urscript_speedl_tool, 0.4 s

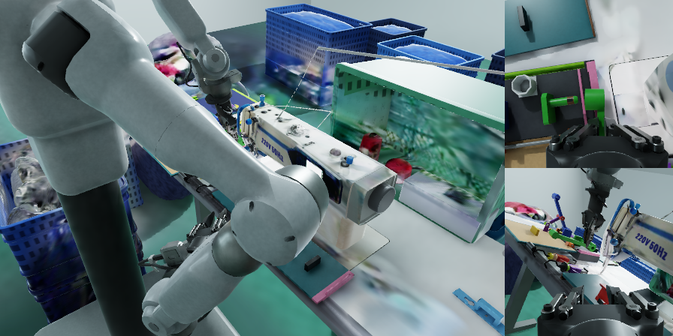R -84 641 713, 20 13 97, 89 -44 -13, 35. L -55 646 1062, 22 97 12, 48 0 -88, 10. Camera 711, 0 58 82, 100 0 0

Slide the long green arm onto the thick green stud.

speedl(in_tool([-0.003, -0.001, -0.003, -0.03, 0.02, -0.05]), a=5) # right
rq_move(154) # right
speedl(in_tool([0.006, 0.000, 0.006, 0.10, -0.06, -0.28]), a=5) # left
rq_move(255) # left
